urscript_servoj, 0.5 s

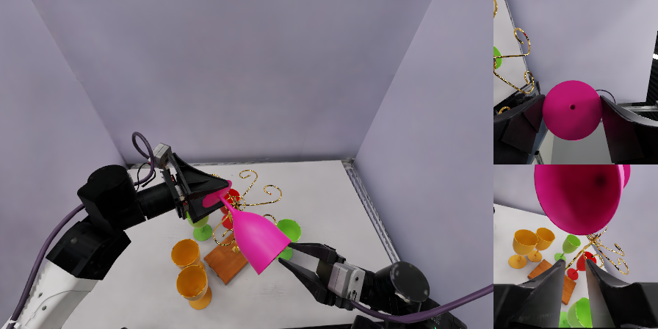R joints 48 28 43 -8 -19 -29, 135 -87 365, 37 92 10, 77 -37 52, 27. L joints -27 64 78 -19 35 -78, 230 49 460, 48 -87 -6, -12 -14 98, 74. Camera -51 6 831, 69 -3 -72, -5 -100 0
servoj([0.8354, 0.4965, 0.7457, -0.1368, -0.3336, -0.5061]) # right
rq_move(166) # right
servoj([-0.4649, 1.1088, 1.3573, -0.3231, 0.6026, -1.3530]) # left
rq_move(15) # left

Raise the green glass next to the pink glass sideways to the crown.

servoj([0.5793, 0.7190, 0.9401, -0.6050, -0.1696, -0.0785]) # right
rq_move(165) # right
servoj([-0.7138, 0.9949, 1.3090, -0.4011, 0.3576, -0.8625]) # left
rq_move(54) # left
